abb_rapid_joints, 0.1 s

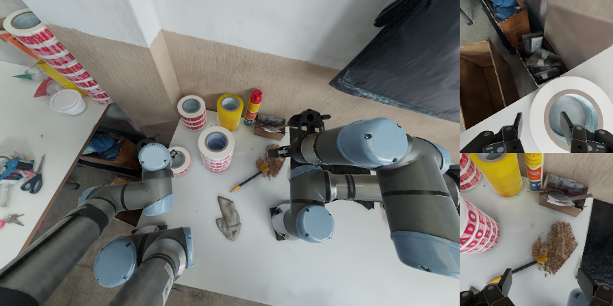R joints -17 -29 -132 -102 71 72, 249 -247 270, 34 0 -94, 0 -100 0, 87. L joints -91 -77 -152 -26 103 -39, 326 228 74, 26 22 -94, 64 -77 0, 55. Camera 77 7 751, 37 -12 -92, -15 -99 7
T_ROB_R: MoveAbsJ [-16.6,-29.1,-132.5,-102.3,71.0,71.8], vmax, fine, tool0;
T_ROB_R: g_MoveTo 87.4;
T_ROB_L: MoveAbsJ [-90.8,-76.8,-151.8,-26.3,103.0,-39.3], vmax, fine, tool0;
T_ROB_L: g_MoveTo 55.1;

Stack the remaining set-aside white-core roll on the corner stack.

T_ROB_R: g_MoveTo 87.3;
T_ROB_L: MoveAbsJ [-90.8,-76.9,-152.1,-26.0,102.9,-39.3], vmax, fine, tool0;
T_ROB_L: g_MoveTo 54.6;
